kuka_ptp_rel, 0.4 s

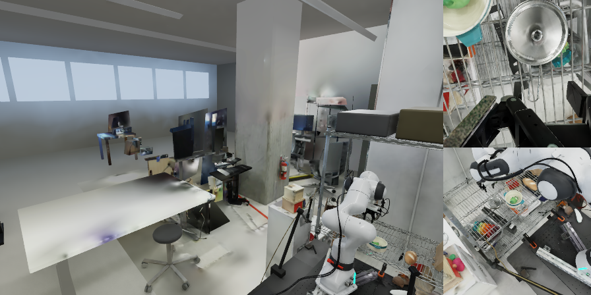R joints 9 54 0 -72 2 127 11, 745 124 93, 0 4 -100, 6 100 4, 50. Camera -1171 -425 1085, 59 77 -24, 79 -61 0

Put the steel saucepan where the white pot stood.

PTP_REL {A1 0.16, A2 0.35, A3 -0.13, A4 0.54, A5 0.16, A6 0.05, A7 0.07}
